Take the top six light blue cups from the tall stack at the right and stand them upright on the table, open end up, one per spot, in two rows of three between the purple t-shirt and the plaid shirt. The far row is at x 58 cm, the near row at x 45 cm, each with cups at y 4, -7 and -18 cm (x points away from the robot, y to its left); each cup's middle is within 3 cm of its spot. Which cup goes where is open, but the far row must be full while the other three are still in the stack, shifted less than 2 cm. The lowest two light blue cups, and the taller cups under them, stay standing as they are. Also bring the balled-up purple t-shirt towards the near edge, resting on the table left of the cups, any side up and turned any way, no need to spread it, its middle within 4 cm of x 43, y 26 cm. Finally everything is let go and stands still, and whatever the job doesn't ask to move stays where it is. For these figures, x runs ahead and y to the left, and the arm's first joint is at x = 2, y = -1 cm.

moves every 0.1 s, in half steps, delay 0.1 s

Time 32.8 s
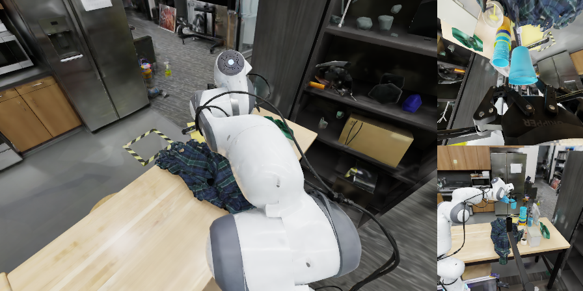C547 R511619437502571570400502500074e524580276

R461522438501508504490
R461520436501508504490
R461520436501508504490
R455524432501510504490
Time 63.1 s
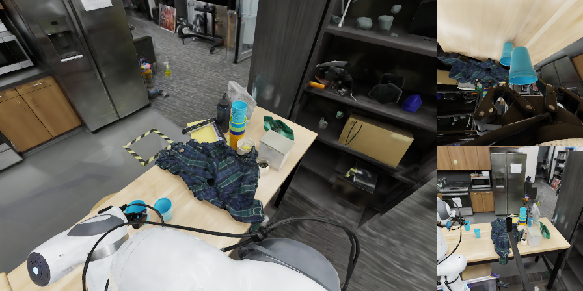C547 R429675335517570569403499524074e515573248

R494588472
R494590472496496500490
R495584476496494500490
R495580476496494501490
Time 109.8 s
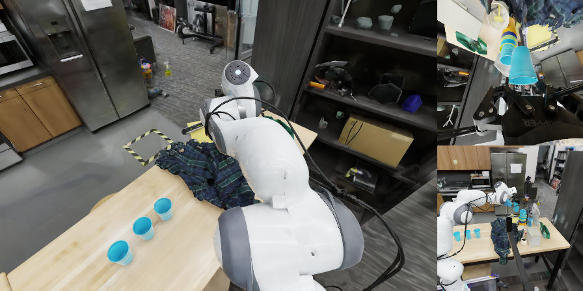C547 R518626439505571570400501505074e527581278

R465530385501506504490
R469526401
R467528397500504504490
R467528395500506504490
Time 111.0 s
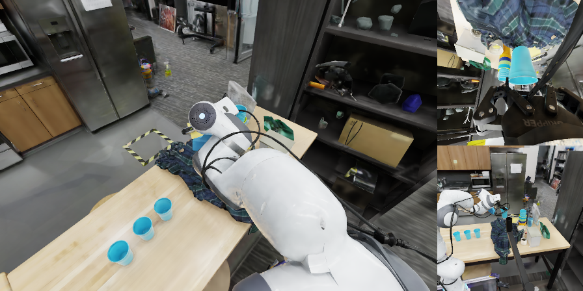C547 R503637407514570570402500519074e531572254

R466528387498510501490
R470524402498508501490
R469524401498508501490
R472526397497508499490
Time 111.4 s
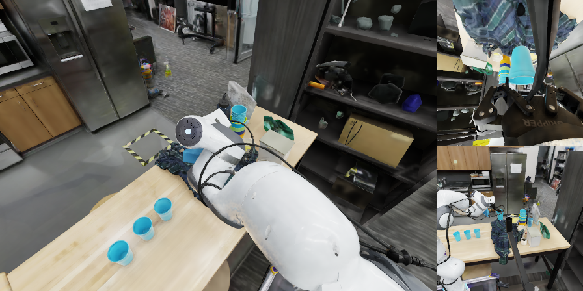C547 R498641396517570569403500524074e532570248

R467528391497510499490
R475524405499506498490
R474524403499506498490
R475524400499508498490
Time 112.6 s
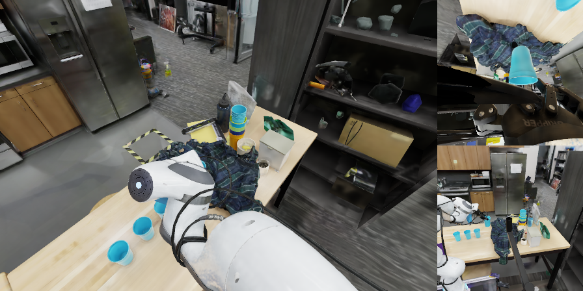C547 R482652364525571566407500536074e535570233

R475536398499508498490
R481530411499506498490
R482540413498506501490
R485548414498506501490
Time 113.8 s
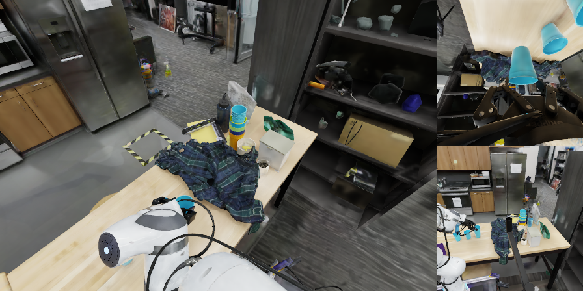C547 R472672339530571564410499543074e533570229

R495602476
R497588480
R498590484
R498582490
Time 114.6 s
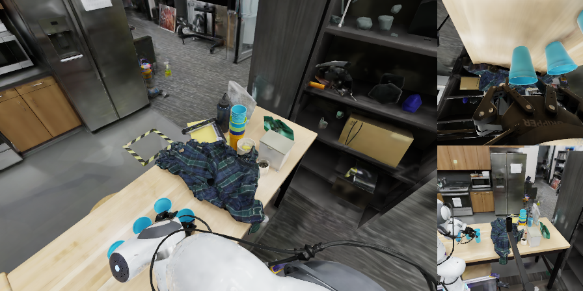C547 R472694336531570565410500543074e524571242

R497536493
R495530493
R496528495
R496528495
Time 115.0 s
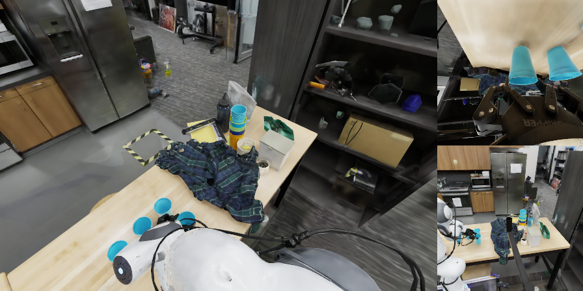C547 R472699336531570564410500544074e522571246

R496530495
R493530494
R493528494
R493522494
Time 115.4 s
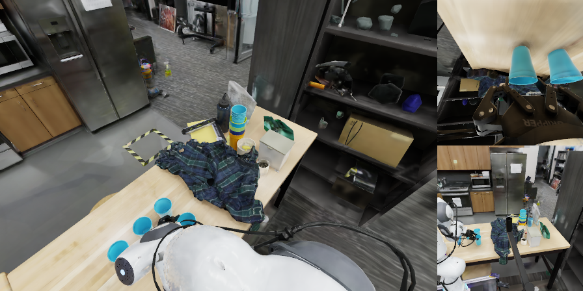C547 R472702336531570565410500544074e521572248

R495516493
R496510495
R496508495
R498508494
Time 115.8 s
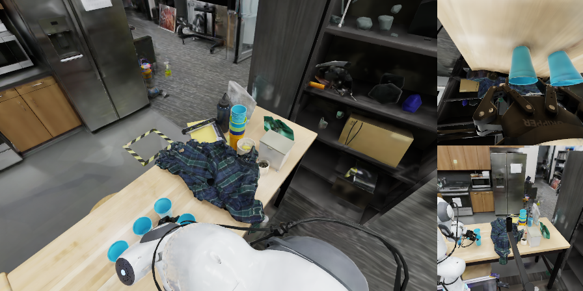C547 R472703336531570564410500544074e520572250

R497508493
R498508494
R500506494
R502504495
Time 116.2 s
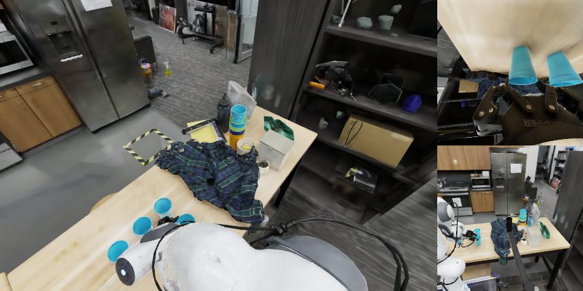C547 R471704336530571564410499543074e520572250

R502504495
R502504495499498498514
R502502495499498498514
R502502495499500498514
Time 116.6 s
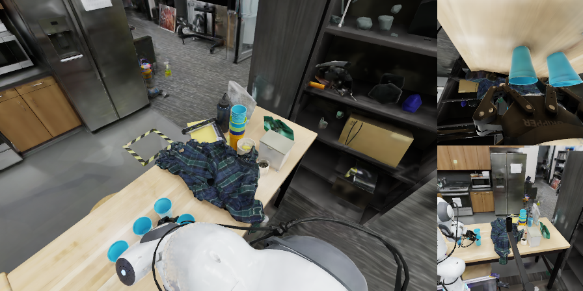C547 R471704335530571564410499543078e519572250

R504500499499500498507
R503496501
R503496501
R503496501
R503496501
R503496501
R503496501
R503496501
R503474501
R503454501
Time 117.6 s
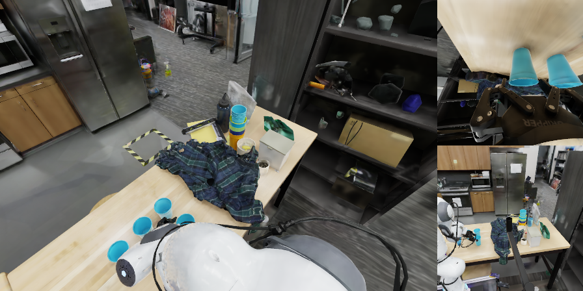C547 R471705335530571564409500542088e520572250

R505412507
R508376510
R518354532503498501500
R529348549503492501500
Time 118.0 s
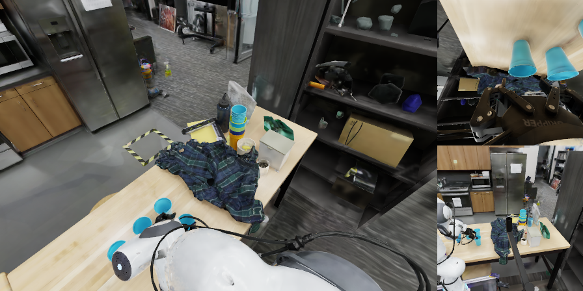C547 R471695337530571563409501542088e524571243

R543362574503484501500
R549384590501476502500
R552402604499470503500
R554410614499466503500
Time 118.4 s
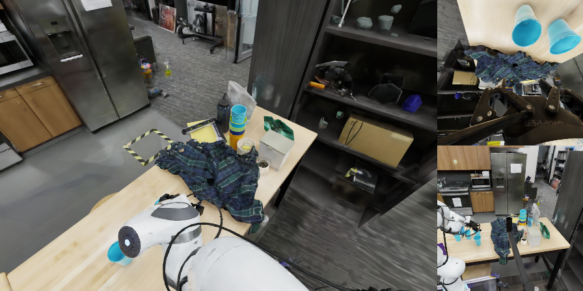C547 R478674348525570566406501535088e532570233

R552412620501462502500
R548412623503460501500
R547412624502460499500
R547414625502462499500
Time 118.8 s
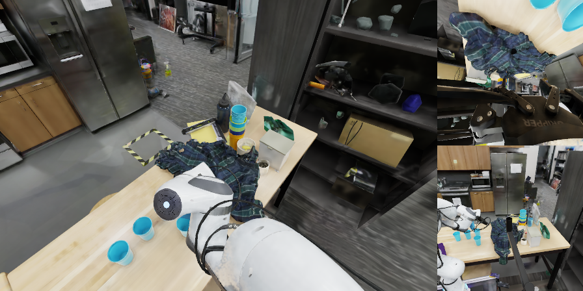C547 R487661365512571569401500517088e537570232

R539434616500470500500
R530452608500476500500
R521468601498480501500
R504484578498486501500
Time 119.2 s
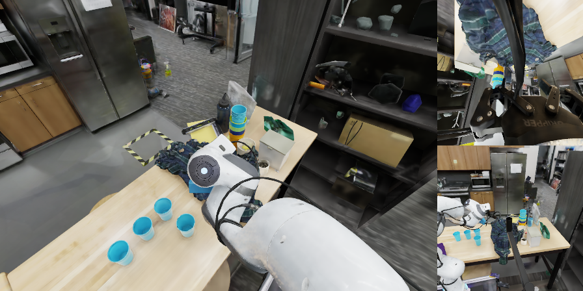C547 R497649380502570571400500502088e539570236

R505490581498492501500
R509494586
R517492596
R512496583
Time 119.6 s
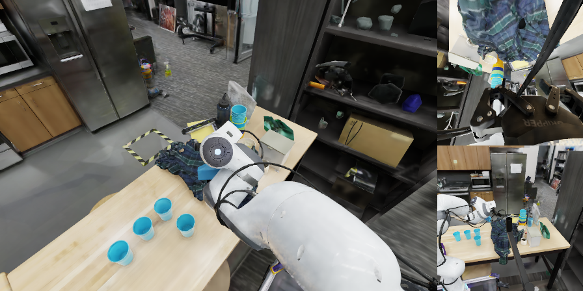C547 R501646390499571571400500498088e538570242

R515502586
R516506592
R521508601
R514508587
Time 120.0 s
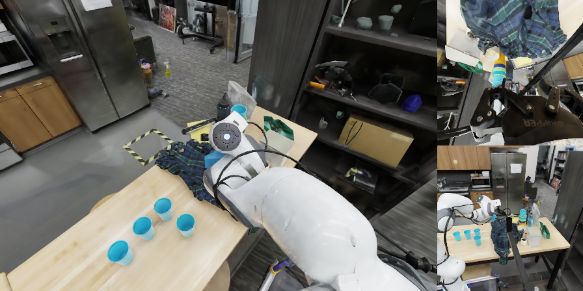C547 R506645400498571571400499498088e536571250

R515508591
R516510594
R522508603
R515508586
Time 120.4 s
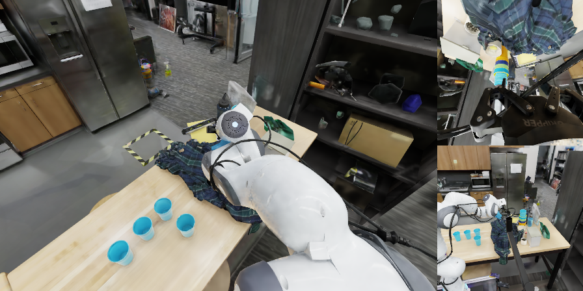C547 R511645410498571570400499498088e532573258

R518510592
R521510597
R529510605
R521510588
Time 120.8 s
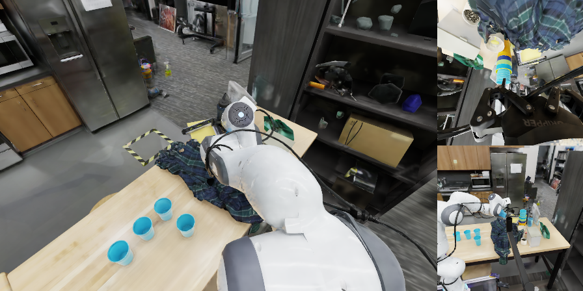C547 R515645421498571571400499498088e528575266

R519514591
R518516594
R522514603
R515514586
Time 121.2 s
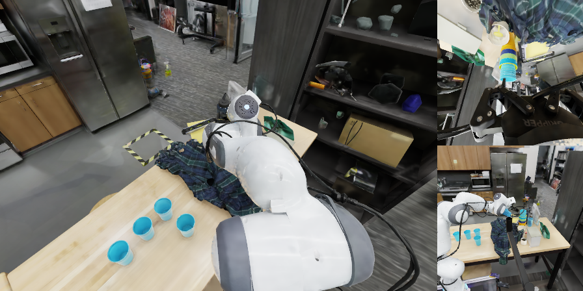C547 R521645432499570572400500498088e526580275

R516514588
R514516587
R513514585
R511514579
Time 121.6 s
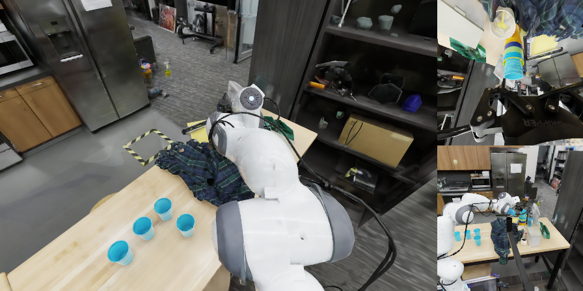C547 R526646442499570571400501498088e526585283

R504516567
R498516558
R495516549
R493514543
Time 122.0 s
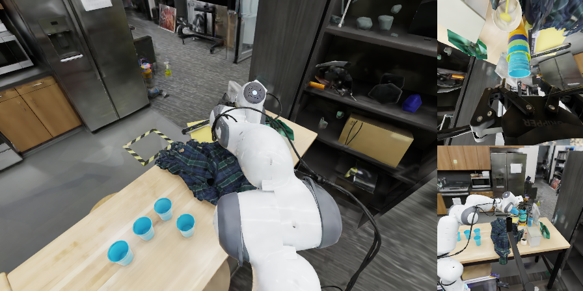C547 R529646449500570571400501499088e527589289

R493514537
R492514535
R493516533
R493516533
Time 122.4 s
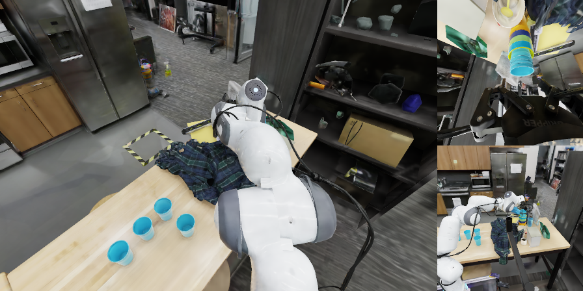C547 R531646453500570572400501499088e527592293

R491516527
R487516522
R485516516
R483516513
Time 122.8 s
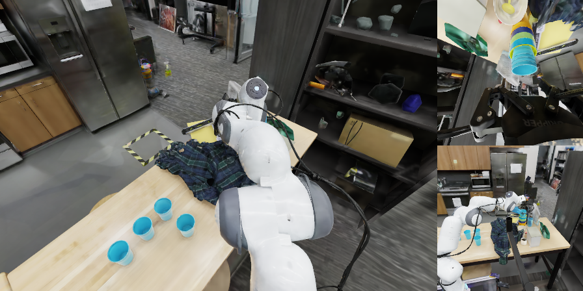C547 R532646455500570572400501499088e527594295

R483516511
R485516510
R486514509
R492508507
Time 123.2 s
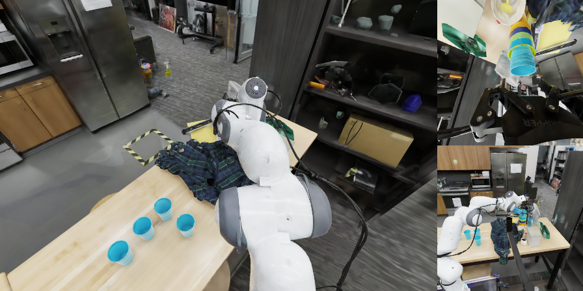C547 R531647456499570571400500498088e527595295

R496504506
hold
hold
hold
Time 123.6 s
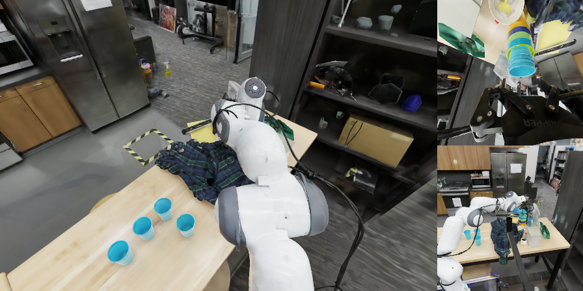C547 R530648457498571571400500498088e527596297

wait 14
R499510498
R500520500
R500520500
R501522504
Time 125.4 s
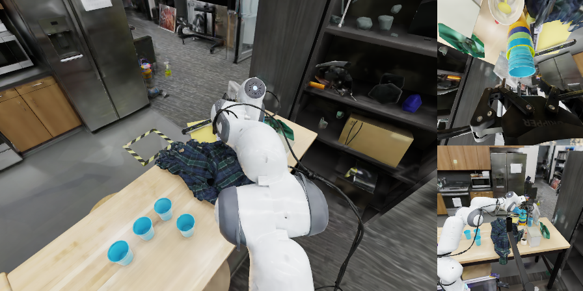C547 R530649457498571570400500498088e527596297

R500522506
R501524508
R502520510
R502520512
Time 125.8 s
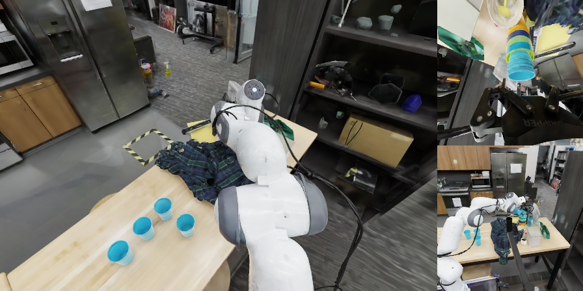C547 R529651457498572569400499498088e527597297

R503518514
R503518514
R503514514
R502508512
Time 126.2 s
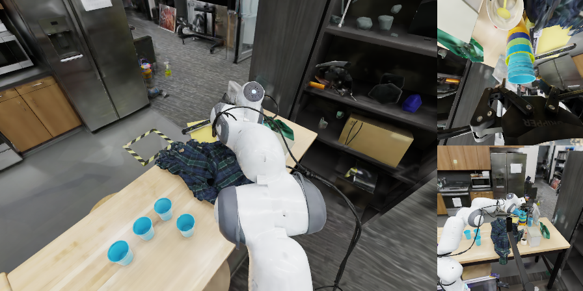C547 R529654457498573569400499498088e527597298

R504504511
R504502511
R504502511
R504502511
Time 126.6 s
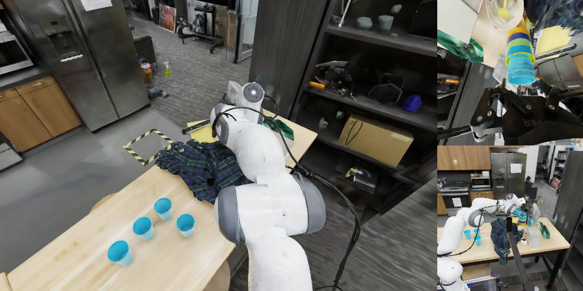C547 R529654457498572569400499498088e527598298

R504502509
R502502506
R500502504
hold
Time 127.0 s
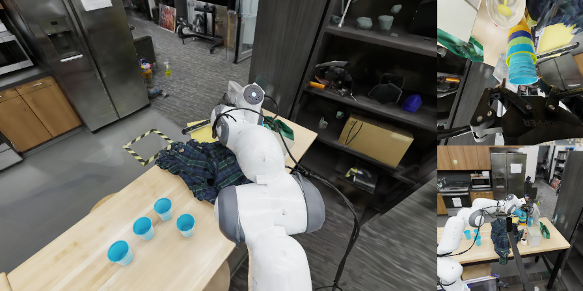C547 R530655458498571570400500498088e527598299

hold
hold
hold
R500498500500500500472
R500498500500500500472
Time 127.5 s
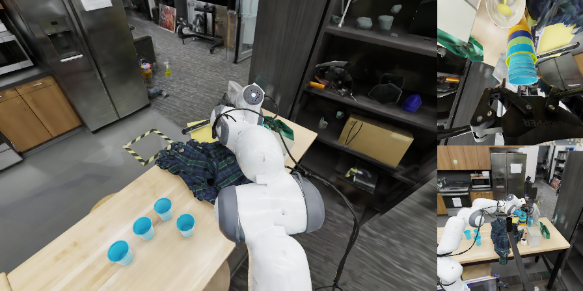C547 R530655458498571571400500498087e527599299

R500498500500500500474
R500498500500500500485
R500498500499500498486
R500498500500500500486
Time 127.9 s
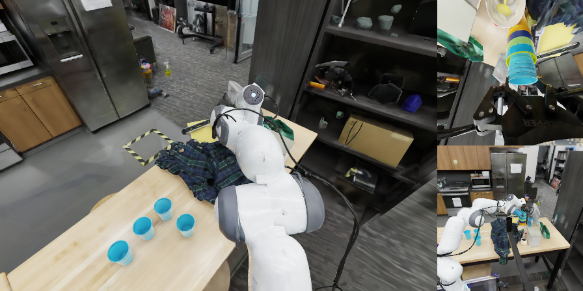C547 R530655458498571571400500498074e527599299

R500498500500500500486
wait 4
R500490500
R500482500
R500458500
R501438497
R502408495
R503384490
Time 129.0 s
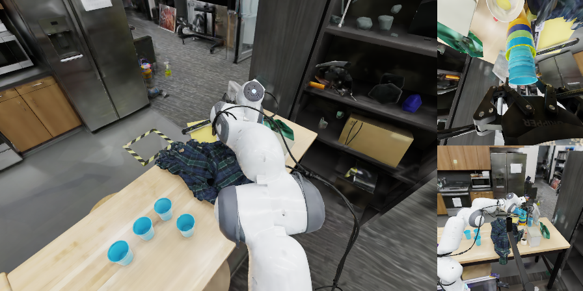C547 R529649460498569572400499497074e527598298

R502378489
R504384488
R505426490495502498490
R506466493495504498490
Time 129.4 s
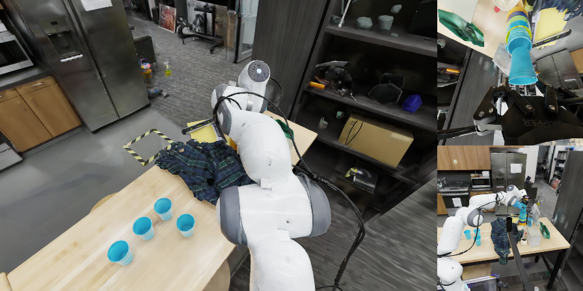C547 R529631459496569572400499495074e528596296

R507496495494506496490
R509510496494506496490
R509510496495506498490
R507508497495506498490
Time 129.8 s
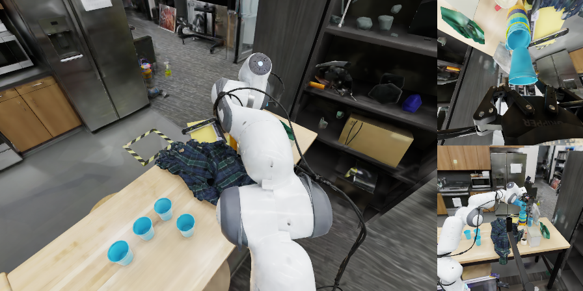C547 R529627459496570572400499495074e528595296

R506506500497506499490
R503504501
hold
hold
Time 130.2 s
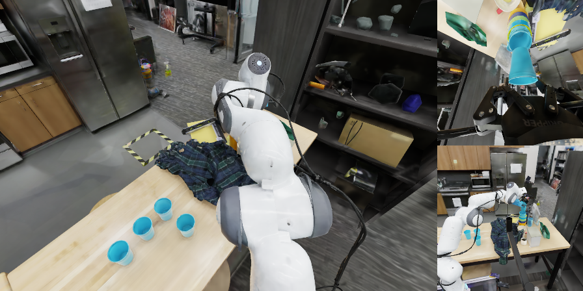C547 R530628458498571571400500497074e528595296

hold
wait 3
R490500480
R481500460
R468500433500502500490
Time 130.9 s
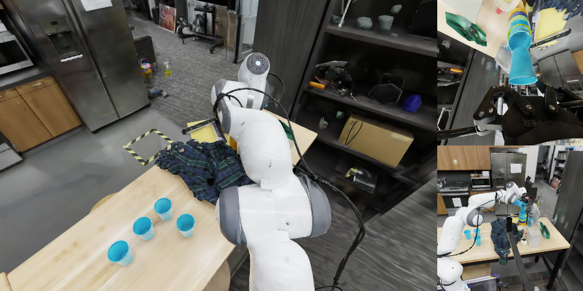C547 R529628459499571571400500498074e527595295

R459502409
R454502389499504503490
R467504401
R469510396
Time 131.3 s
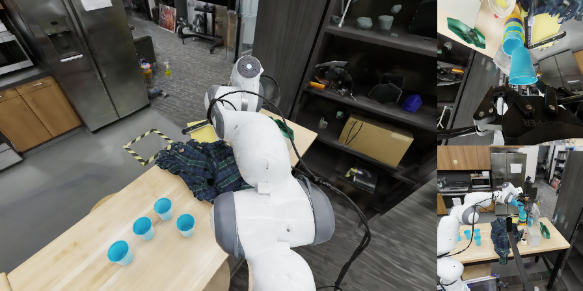C547 R523628452501570571400501500074e525590290

R470514392499504503490
R464518383
R465518396
R461520391500502504490
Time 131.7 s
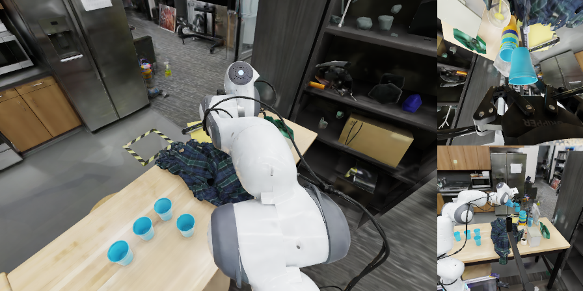C547 R519628442503571570400502503074e524583280

R464522387
R459526381501504504490
R463524396
R460524393500502506490
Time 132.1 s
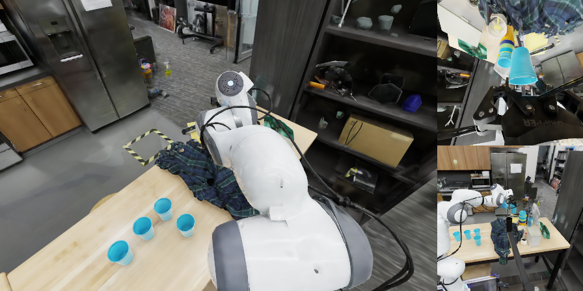C547 R514631431506571570400503506074e525578271

R459524391500500506490
R454526385500502506490
R460522400
R457524397500500506490
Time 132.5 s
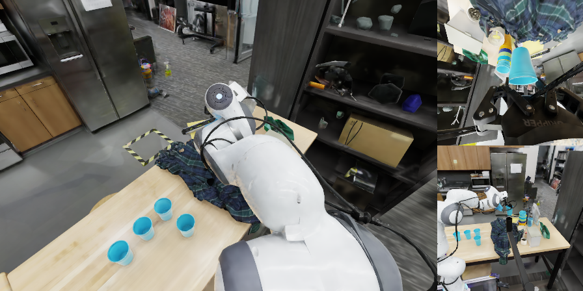C547 R509633420509571570401503510074e528574263

R455524393500500506490
R450526384500502504490
R455522397
R455522393498500505490
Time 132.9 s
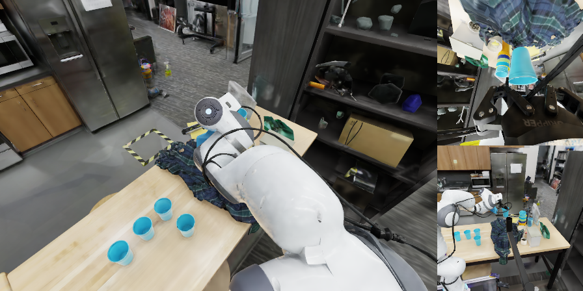C547 R503636410510570571401502513074e531572256

R456522390497502503490
R455526380497504503490
R460522395
R462522393499502503490
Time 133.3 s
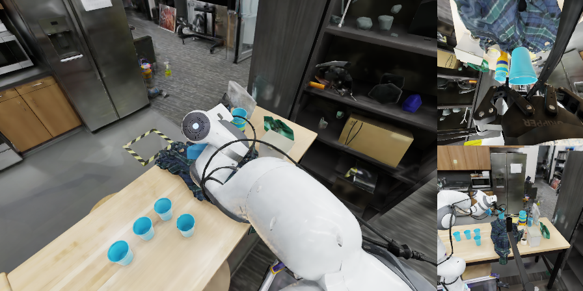C547 R498639399512570570401501516074e534571250

R463524390498502501490
R458526383498504501490
R466522398
R465522396498502501490
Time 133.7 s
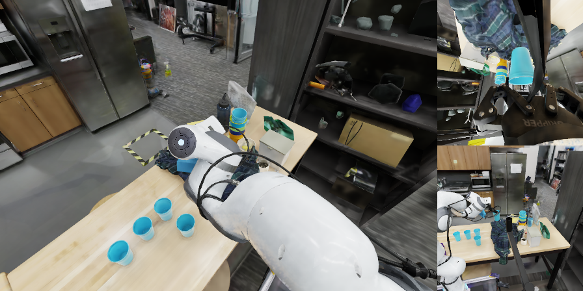C547 R492642388514570570402500519074e536570244

R464524394498502501490
R461526386498504501490
R466524399
R468522399499502498490
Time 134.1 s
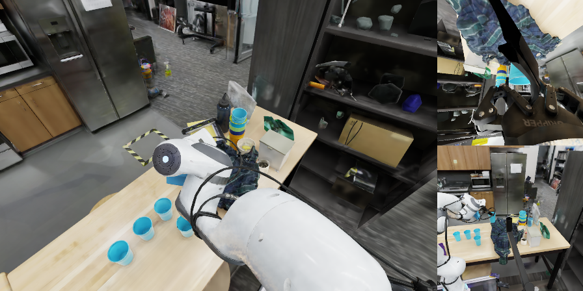C547 R486645378515571569402500522074e537570238

R467524397499502498490
R464528387499504498490
R470524402
R471524400500502500490
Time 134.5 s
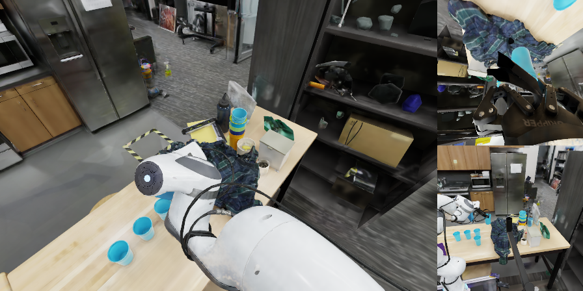C547 R481647368517571568403500525074e539570234

R473524399500502500490
R469528390499504498490
R475524405
R473526401497502499490
